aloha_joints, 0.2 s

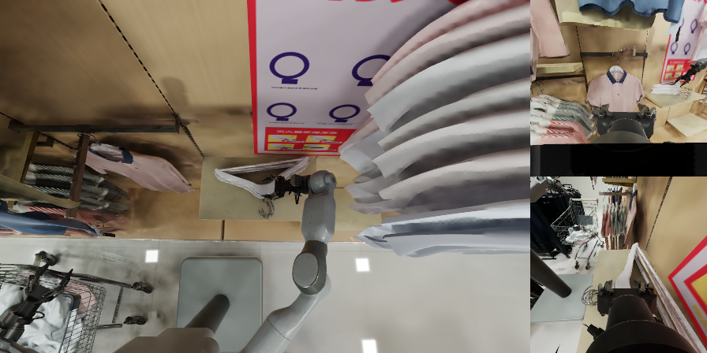R joints 28 49 -100 32 79 23 -82, 623 -283 114, 5 74 -67, 100 -4 4, 68. L joints 92 -69 -103 -117 -22 31 76, 296 466 248, 90 -33 -28, -35 -94 1, 89. Camera 374 -290 1250, 26 0 -97, 0 -100 0
[1.613, -1.209, -1.793, -2.039, -0.389, 0.550, 1.327, 1.00, 0.495, 0.858, -1.745, 0.566, 1.383, 0.409, -1.436, 0.76]

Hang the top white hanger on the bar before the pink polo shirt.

[1.613, -1.209, -1.793, -2.039, -0.389, 0.550, 1.327, 1.00, 0.467, 0.875, -1.741, 0.550, 1.388, 0.415, -1.434, 0.73]
